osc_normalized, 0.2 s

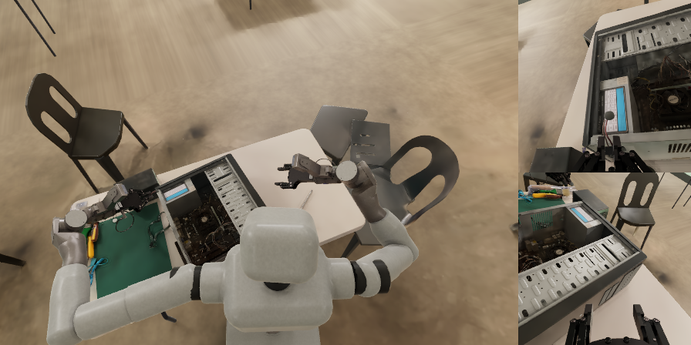R 384 -40 308, 29 82 -50, 95 -21 21, 50. L 363 457 236, 56 -67 -48, -82 -49 -29, 9. Camera -161 30 1217, 53 0 -85, -3 -100 -2

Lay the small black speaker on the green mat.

[0.009, -0.077, 0.014, 0.003, 0.026, -0.018, -0.43, -0.025, 0.105, -0.046, -0.012, 0.033, 0.063, 1.00]
